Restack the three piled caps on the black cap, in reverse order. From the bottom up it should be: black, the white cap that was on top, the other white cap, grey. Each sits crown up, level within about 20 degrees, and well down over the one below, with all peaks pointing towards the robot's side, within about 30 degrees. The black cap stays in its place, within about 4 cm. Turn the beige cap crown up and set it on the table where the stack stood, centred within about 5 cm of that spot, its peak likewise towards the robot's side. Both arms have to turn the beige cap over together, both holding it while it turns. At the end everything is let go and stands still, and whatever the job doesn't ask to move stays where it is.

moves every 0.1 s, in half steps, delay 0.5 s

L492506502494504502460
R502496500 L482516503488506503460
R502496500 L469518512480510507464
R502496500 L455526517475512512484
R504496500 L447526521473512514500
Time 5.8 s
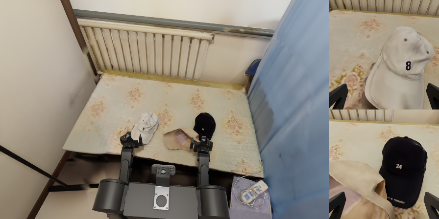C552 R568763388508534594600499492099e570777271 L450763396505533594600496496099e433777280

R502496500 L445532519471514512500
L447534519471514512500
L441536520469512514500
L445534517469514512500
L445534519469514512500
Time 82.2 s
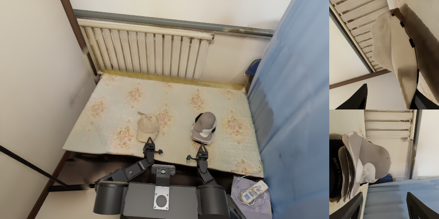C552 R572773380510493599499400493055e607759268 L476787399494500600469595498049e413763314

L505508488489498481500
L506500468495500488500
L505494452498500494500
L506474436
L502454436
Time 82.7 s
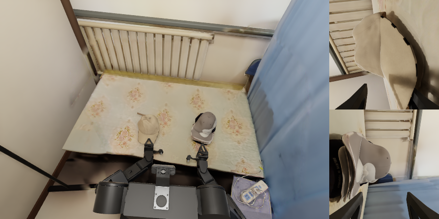C552 R572773380510493599499400493055e607759268 L475793398494519598493598480049e414766310

L501446446
L501454456
L503472476
L499488490
L494496498
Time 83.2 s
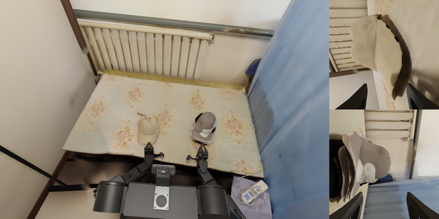C552 R572773380510493599499400493055e607759268 L477792388494525597501597475049e413767304

L494498500
L494498500
L496498500
hold
hold
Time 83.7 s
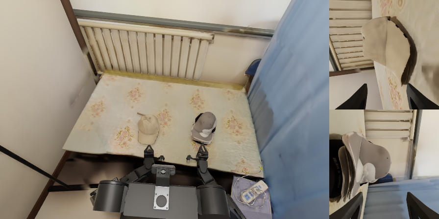C552 R572773380510493599499400493055e607759268 L478785381495524597502597476049e410767300

hold
hold
hold
hold
hold
hold
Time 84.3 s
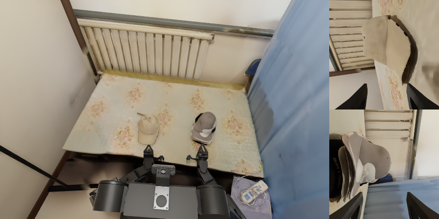C552 R572773380510493599499400493055e607759268 L477785381495523597501597477049e409766300

hold
hold
hold
hold
hold
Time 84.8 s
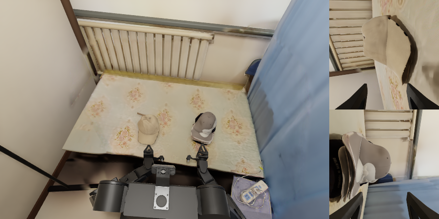C552 R572773380510493599499400493055e607759268 L477785381495523597501597477049e409766300

hold
hold
hold
hold
hold
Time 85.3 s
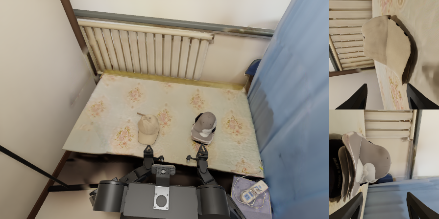C552 R572773380510493599499400493055e607759268 L477785381495523597501597477049e409766300

done
